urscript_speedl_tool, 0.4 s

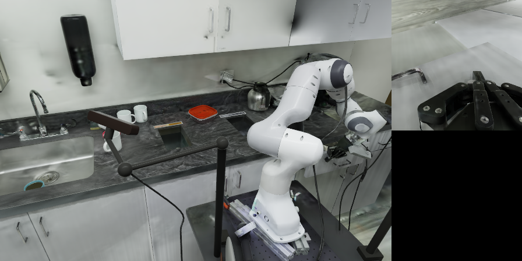R 724 845 1132, -43 89 18, -90 -40 -16, 0. Camera 763, 0 50 86, 100 0 0

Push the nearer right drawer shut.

speedl(in_tool([-0.096, 0.014, 0.050, -0.11, -0.41, -0.12]), a=5)
rq_move(255)
